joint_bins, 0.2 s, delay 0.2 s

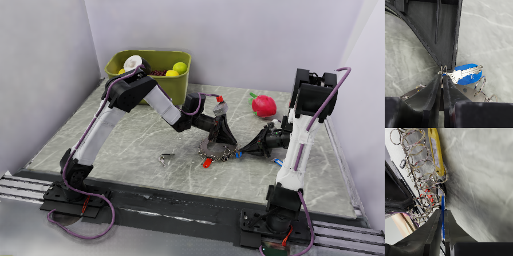R joints -11 110 47 -18 -60 13, 290 -207 27, 23 84 -50, -16 -47 -87, 3. L joints -43 135 76 43 57 11, 297 -165 56, -19 -97 -14, -98 19 5, 4. Camera -452 -143 705, 77 14 -62, 17 -98 0

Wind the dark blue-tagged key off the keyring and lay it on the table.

128 128 128 128 128 128 0 128 128 128 131 128 127 50
